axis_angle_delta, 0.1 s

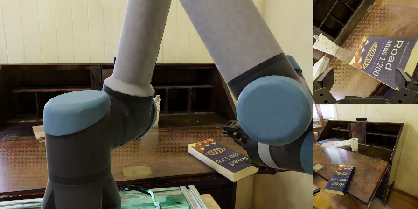R 100 -377 56, 95 -1 -31, -25 -62 -75, 85. Camera -480 -62 280, 97 -17 -18, -18 -98 0

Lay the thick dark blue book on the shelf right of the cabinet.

position: -0.3 -0.3 -1.1; rotation: 0.81 -0.57 -0.14 6.8; gripper: 8.5
